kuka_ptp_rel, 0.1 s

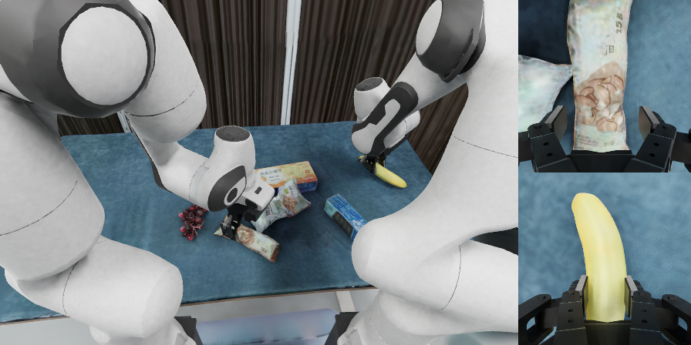R joints -22 23 10 -129 -47 148 132, 525 -393 50, 2 -34 -94, -53 80 -30, 31. L joints -19 -1 -15 -167 -1 166 45, 286 62 52, 0 -1 -100, -85 53 -1, 64. Camera -205 21 749, 71 -1 -70, -2 -100 0

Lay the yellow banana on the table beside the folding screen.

R: PTP_REL {A1 -0.25, A2 0.10, A3 0.25, A4 0.12, A5 0.47, A6 -0.06, A7 -0.24}
R: GRIP(12.1)
L: PTP_REL {A1 0.08, A2 0.03, A3 -0.05, A4 0.01, A5 0.09, A6 0.03, A7 -0.07}
L: GRIP(64.0)
